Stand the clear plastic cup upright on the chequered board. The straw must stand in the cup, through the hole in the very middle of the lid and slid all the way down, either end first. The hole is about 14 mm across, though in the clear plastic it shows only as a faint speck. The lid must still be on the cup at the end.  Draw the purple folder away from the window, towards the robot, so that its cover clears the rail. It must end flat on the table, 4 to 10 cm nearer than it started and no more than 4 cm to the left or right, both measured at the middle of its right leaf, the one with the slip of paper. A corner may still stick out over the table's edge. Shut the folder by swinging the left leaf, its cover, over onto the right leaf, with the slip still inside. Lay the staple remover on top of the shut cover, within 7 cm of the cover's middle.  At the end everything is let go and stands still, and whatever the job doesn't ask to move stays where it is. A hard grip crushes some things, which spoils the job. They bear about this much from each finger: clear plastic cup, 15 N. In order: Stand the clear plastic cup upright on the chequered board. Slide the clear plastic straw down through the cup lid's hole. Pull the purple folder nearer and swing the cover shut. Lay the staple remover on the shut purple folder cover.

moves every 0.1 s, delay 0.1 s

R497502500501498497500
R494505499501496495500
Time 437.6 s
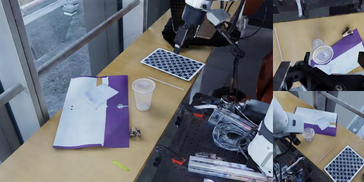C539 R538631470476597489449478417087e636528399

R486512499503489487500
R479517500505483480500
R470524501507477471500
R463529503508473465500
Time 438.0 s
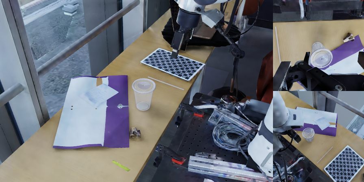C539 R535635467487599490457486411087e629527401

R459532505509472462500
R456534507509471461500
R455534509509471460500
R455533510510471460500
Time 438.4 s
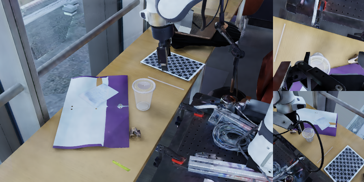C539 R527642465518598499480503402087e609526409

R454532510510471460500
R453531510511472461500
R452530509511471461500
R451529509510471461500
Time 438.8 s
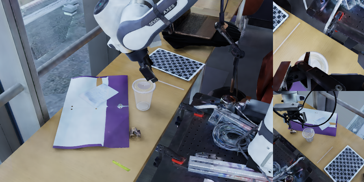C539 R515654465553582522518514403087e577536415

R451529509510470461500
R450529508510471462500
R454532508509474466500
R459535508508477470500
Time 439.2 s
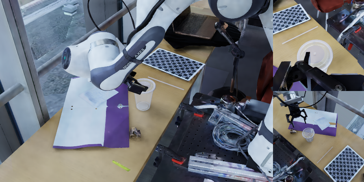C539 R504664465568555548552510415087e553555413

R470542509506484477500
R480546511505489483500
R489546513504495490500
R494543514503498494500
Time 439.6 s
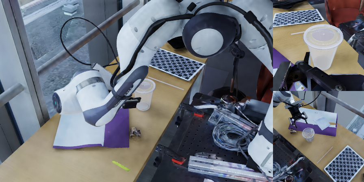C539 R497678465568538562567501426087e540574409

R495531512502499496500
R493521510
R492510507
R491502506
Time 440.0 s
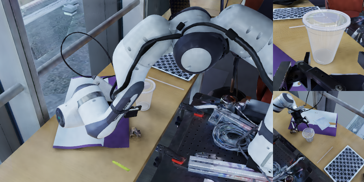C539 R498689467570534563567499426087e536584409

R492498506
R493496506
R494496506
R495497506
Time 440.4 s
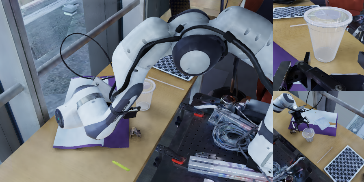C539 R497690467569535563567500426087e536586409

R496497505
R498498503
hold
hold
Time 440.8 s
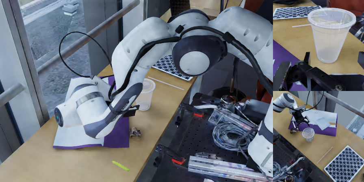C539 R496690469569534564568500427087e536586410

hold
hold
hold
hold
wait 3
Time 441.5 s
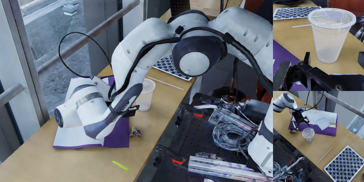C539 R496690469569534564568500427087e536586409

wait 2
R501500501
R502501502
R509504508
R516508515
R524512521
R530517526
R531519527
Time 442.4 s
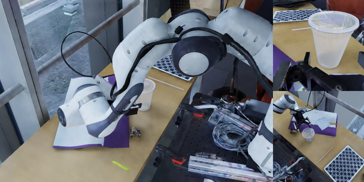C539 R500690472570531564568500426087e536586410

R532518525499499503500
R528515520499500504500
R524512515499500505500
R518508508498500505500
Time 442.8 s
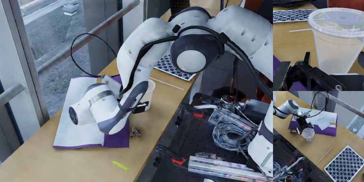C539 R507695481570530564568499427087e536586414

R512504503498499505500
R509502499498499505500
R506501498499499505500
R506501497499500505500
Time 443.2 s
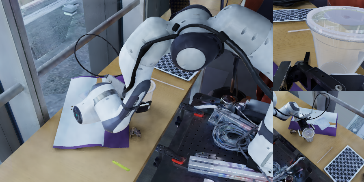C539 R509696483570530565568499427087e537585415

R506501497499500504500
R505502497499500504500
R506501498498500503500
R507501498
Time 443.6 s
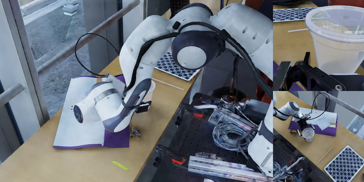C539 R509696483569532565568500427087e537584415

R506501498
R504502499
R502502499
R500502499
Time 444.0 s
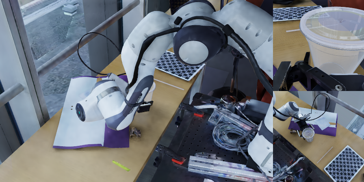C539 R511696482569534564568500427087e538581415

R499502500
R498501500
R498501501
R498501501
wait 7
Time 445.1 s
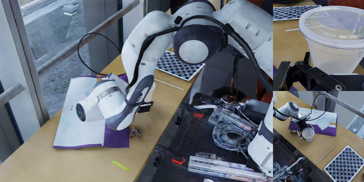C539 R511696482569534564568500427087e538581416

hold
hold
hold
hold
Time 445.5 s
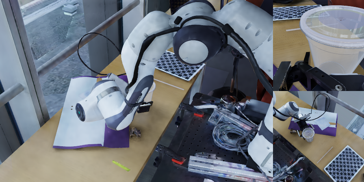C539 R511696482569534564568500427087e538581416

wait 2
R501498500
R501497500
R501498500501500500494
R501498500501500500494
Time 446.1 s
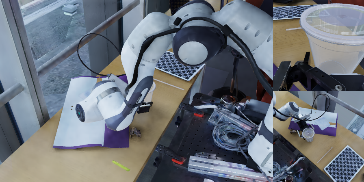C539 R511697482569534564568500427086e538582416

R501498500
R501498500
R501498500
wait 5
R500496499
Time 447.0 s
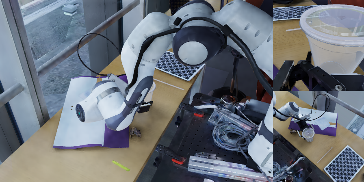C539 R511697482569534564568501427081e538582416

R500494499
R500488499
R500481499
R500473499
R501467498
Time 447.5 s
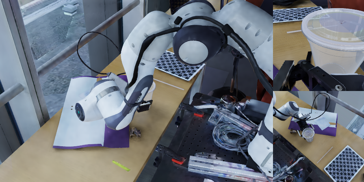C539 R510695483569533564568502427081e538581415

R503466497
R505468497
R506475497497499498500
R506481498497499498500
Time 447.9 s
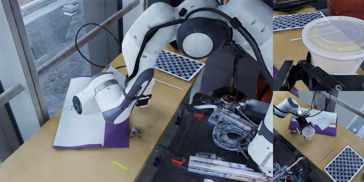C539 R509687483569533564567503426081e540576415

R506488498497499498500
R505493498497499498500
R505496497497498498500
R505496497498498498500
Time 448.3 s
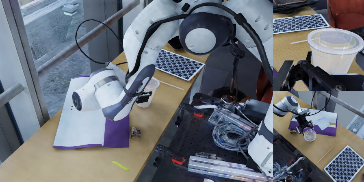C539 R510683483569533564567503426081e541573415

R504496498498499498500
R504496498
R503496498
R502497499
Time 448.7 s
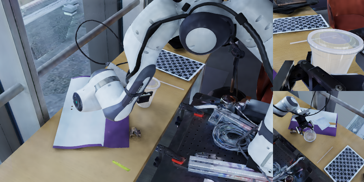C539 R510683482569533564568501427081e541573414

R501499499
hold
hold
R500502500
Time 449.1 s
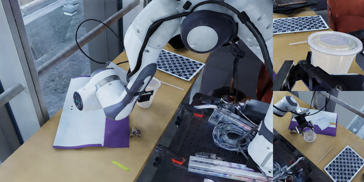C539 R511682482569533564568500427081e542572414

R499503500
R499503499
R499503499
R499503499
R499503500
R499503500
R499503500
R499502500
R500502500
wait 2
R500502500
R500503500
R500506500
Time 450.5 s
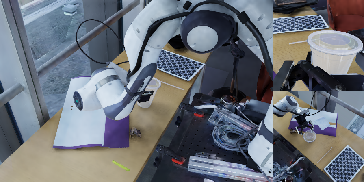C539 R511682482569533564568500427081e542572414

R500509501
R500513502
R500516503
R500519504501500500506
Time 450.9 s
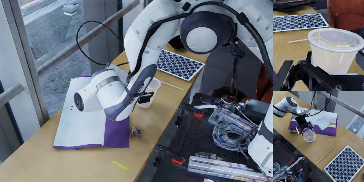C539 R511684482569534564568500427081e541573414

R499520504501500501506
R498522505501500501505
R497523506
R497523507
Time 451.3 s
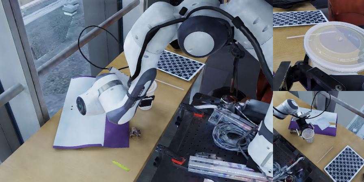C539 R512690483568534564569499428087e540575414

R497522507
R497518507
R496514506
R496509505
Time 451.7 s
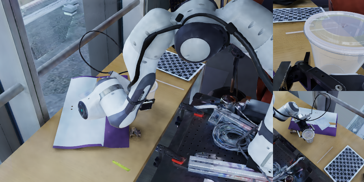C539 R513695484568534565569498428087e539579415

R495505504
R496504503
R496503503
R497503503
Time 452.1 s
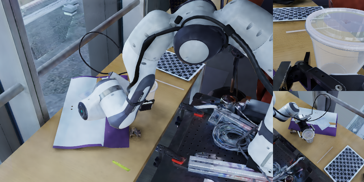C539 R512696484568534565569499428087e538580415

R498503502
R499503501
hold
hold
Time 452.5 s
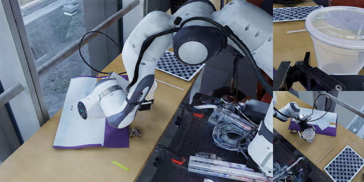C539 R512697485568534564568500427087e538581416

R499499498
R500498499
R500497500
R501497500
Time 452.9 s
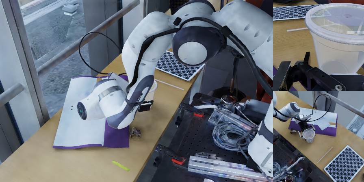C539 R511697485568535564568500427087e538582416

R501497500
R501497500
R501497500
R500498501
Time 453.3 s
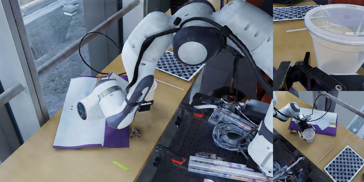C539 R512697485569534564568500427087e538582416

R500498501
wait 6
R503499498
R507499497
R507499497500500500494
R507499497500500500494
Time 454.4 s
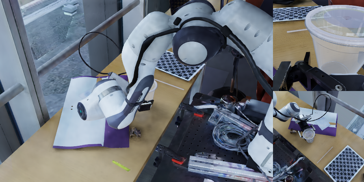C539 R512697485569534565568500427086e538582416

R506499497
R505499497
R505499497
R504498497
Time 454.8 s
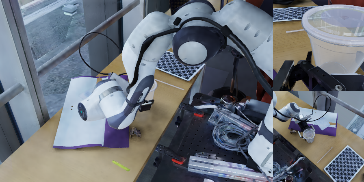C539 R512697485569533564568500427081e538582416

R502498498
hold
hold
hold
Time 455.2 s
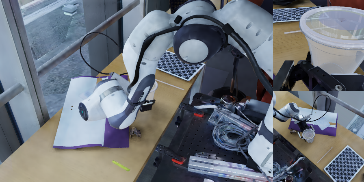C539 R514696484569533564568500427081e538580416

R499500501
R499498501
R499491501
R499485500
R499477500
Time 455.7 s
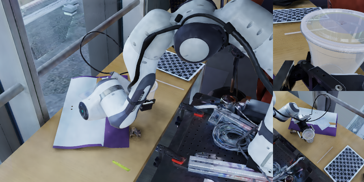C539 R514695484569533564568500427081e539579416

R499471500
R500469500
R501469500
R502475500
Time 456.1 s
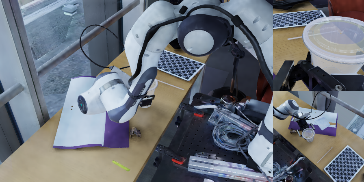C539 R513688484568535564568502427081e541574416

R502481500
R502487500499500497500
R502492500500500497500
R501494501500500497500
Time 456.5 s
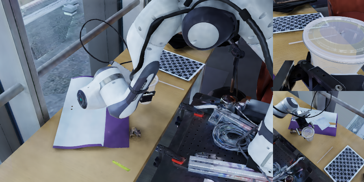C539 R513684484568536564568503427081e543570415

R501495501500500497500
R500495501500500497500
R500495501500500497500
R499496501
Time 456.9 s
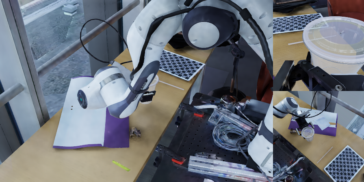C539 R513683484568535564568502427081e543570415

R499497501
R498499501
R498500501
R498501501
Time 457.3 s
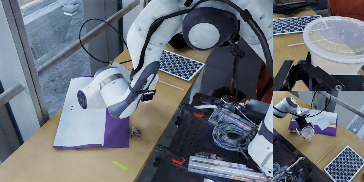C539 R514682484568534565568501427081e543570414

R498501500
R499502500
R499502499
R500503499
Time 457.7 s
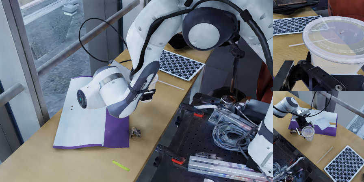C539 R513682484568534565569501427081e543570414

R500503499
R500503499
R500503499
R500503499
R500502499
R500502500
hold
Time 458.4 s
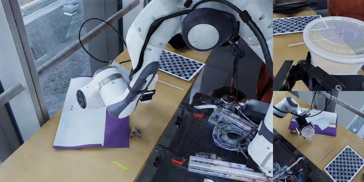C539 R513682484569534564568501427081e542570414

hold
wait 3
R503499506
R506499512
R514500529500501500500
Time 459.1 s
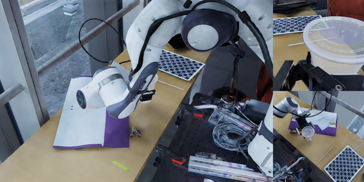C539 R513682484569533564568501427081e542571415

R522501543499502500500
R530503561499502501500
R534505573499502501500
R536505580499501502500
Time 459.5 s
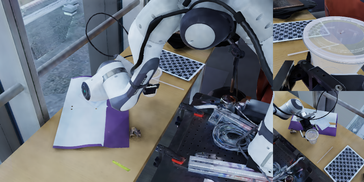C539 R519681496573532561564500423081e543571419

R537506581499501501500
R535506580499500501500
R533506580499500501500
R531506580499500501500
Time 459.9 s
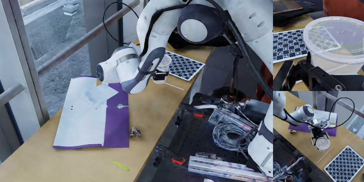C539 R532681519576533556560500420081e546572429

R530506581500500501500
R529506582500500501500
R529507583500500501500
R528508581
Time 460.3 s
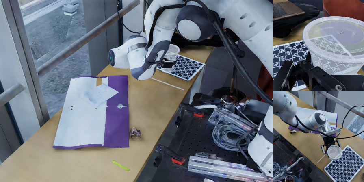C539 R544681541578533553556500417081e549577440

R526509579500499501500
R522512569500499500500
R517514561
R510518546
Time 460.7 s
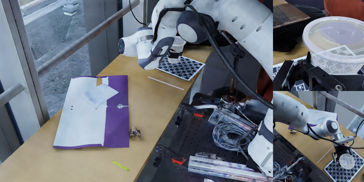C539 R554681562580534550553500415081e552584450

R504520536501498501500
R499522523
R497523515
R496523510
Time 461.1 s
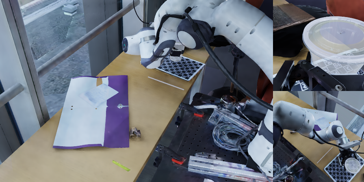C539 R557685571580533550553500415081e554592455

R497522507
R498518506
R500515506
R500511506499499502506
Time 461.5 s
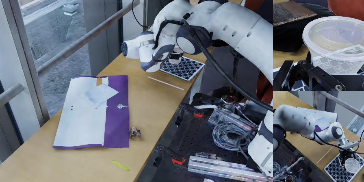C539 R556689571580532551554500416081e554597456

R501508505499499502506
R501507505499499502505
R501507504
R501507504
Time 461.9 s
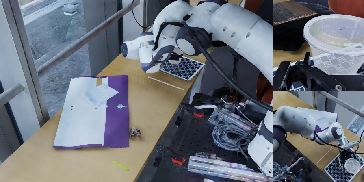C539 R556691572580532551554500416087e554598456

R501507504
R500505503
R499503502
R499502500
